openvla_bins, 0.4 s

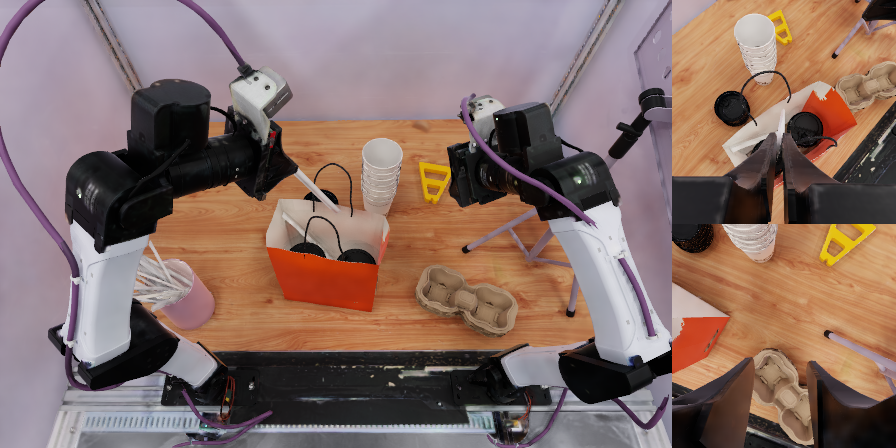R 227 -68 744, -25 -21 95, 93 -33 18, 37. L -66 -86 598, 68 -31 66, 68 61 -41, 4. Camera 945, -2 -52 -85

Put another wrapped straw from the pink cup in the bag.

128 128 128 128 128 128 108 139 118 171 112 123 141 2
